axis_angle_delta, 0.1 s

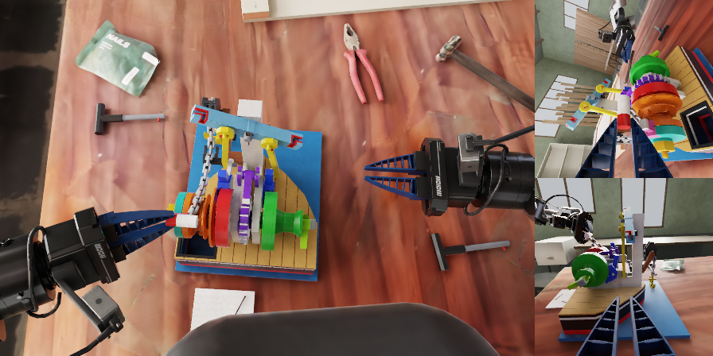R 375 -189 151, 15 99 -5, 99 -15 -1, 13. L 305 119 211, 33 -93 -18, -36 6 -93, 16. Camera 134 -7 775, 37 -3 -93, -7 -100 0

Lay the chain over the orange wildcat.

right position: 0.0 0.0 0.0; gripper: 1.2
left position: -2.8 0.5 -1.9; rotation: -0.18 -0.98 0.08 5.9; gripper: 0.0
